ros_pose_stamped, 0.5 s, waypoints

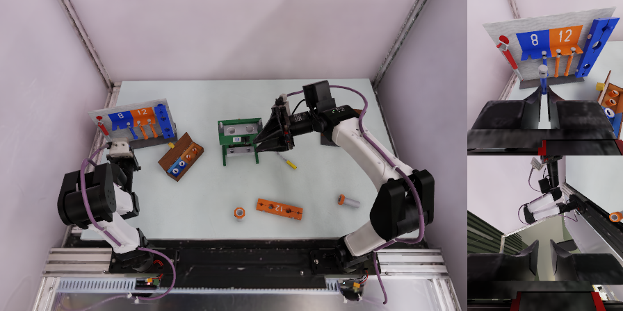R 243 -38 312, -12 96 -23, -25 -26 -93, 26. L 353 390 108, 99 13 -6, 13 -99 -8, 10. Camera -179 16 960, 51 2 -86, 1 -100 -1
right_pose: {position: {x: 0.2428, y: -0.0377, z: 0.3120}, orientation: {x: -0.783, y: 0.061, z: 0.126, w: 0.606}}
right_gripper: {position: 0.0259}
left_pose: {position: {x: 0.3530, y: 0.3898, z: 0.1079}, orientation: {x: -0.728, y: -0.020, z: -0.682, w: 0.071}}
left_gripper: {position: 0.0095}

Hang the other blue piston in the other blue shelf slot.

right_pose: {position: {x: 0.2426, y: -0.0378, z: 0.3110}, orientation: {x: -0.783, y: 0.061, z: 0.127, w: 0.605}}
right_gripper: {position: 0.0258}
left_pose: {position: {x: 0.3730, y: 0.4185, z: 0.0792}, orientation: {x: -0.753, y: -0.079, z: -0.650, w: 0.070}}
left_gripper: {position: 0.0000}
